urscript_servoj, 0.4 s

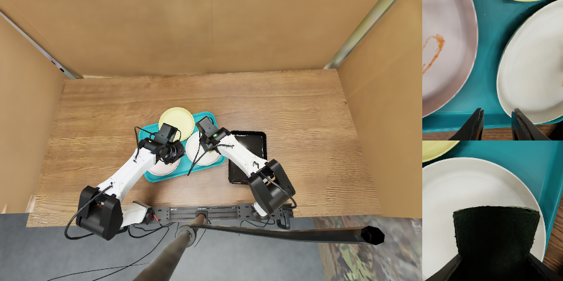R joints 35 99 66 -38 3 9, 320 -39 86, 32 15 -94, 44 -90 1, 41. L joints -24 86 53 -43 11 -56, 260 94 91, 15 -28 -95, 45 -83 32, 20. Camera 23 -49 940, 33 0 -94, -3 -100 -2
servoj([0.6184, 1.7226, 1.1455, -0.6684, 0.0531, 0.1596]) # right
rq_move(144) # right
servoj([-0.4211, 1.4942, 0.9331, -0.7553, 0.1905, -0.9711]) # left
rq_move(202) # left

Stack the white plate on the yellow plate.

servoj([0.6184, 1.7237, 1.1502, -0.6698, 0.0546, 0.1578]) # right
rq_move(177) # right
servoj([-0.4611, 1.5252, 0.8707, -0.6465, 0.1677, -1.0383]) # left
rq_move(200) # left
